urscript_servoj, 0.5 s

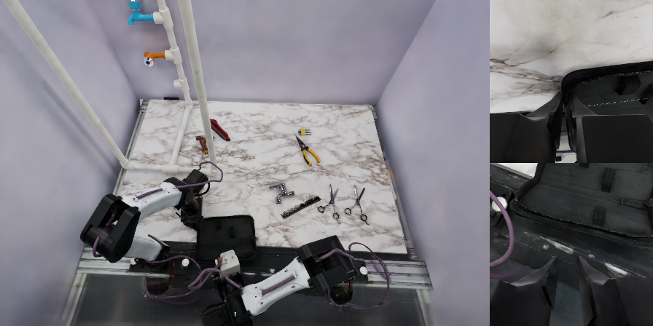R joints 114 112 72 -47 56 90, -37 68 63, 74 36 -57, 40 -91 -6, 26. L joints -29 79 35 -43 6 -35, 135 191 16, 0 -11 -99, 10 -99 10, 10. Camera -182 -9 999, 52 3 -85, 4 -100 -1
servoj([1.9931, 1.9502, 1.2556, -0.8274, 0.9745, 1.5769]) # right
rq_move(178) # right
servoj([-0.5006, 1.3775, 0.6113, -0.7427, 0.0965, -0.6044]) # left
rq_move(226) # left

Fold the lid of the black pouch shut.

servoj([1.9975, 1.9693, 1.2552, -0.8594, 1.0278, 1.5831]) # right
rq_move(179) # right
servoj([-0.5054, 1.3694, 0.5981, -0.7170, 0.1157, -0.6094]) # left
rq_move(255) # left
